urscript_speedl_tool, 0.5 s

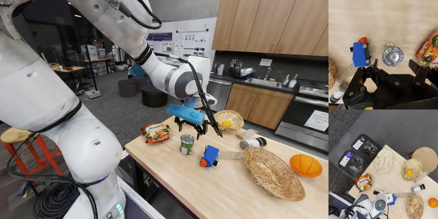R 124 377 456, 1 100 1, -80 0 60, 88. Camera 473, 1 47 88, 100 -2 0

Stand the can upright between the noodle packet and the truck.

speedl(in_tool([-0.001, 0.001, -0.026, 0.00, 0.01, -0.01]), a=5)
rq_move(1)
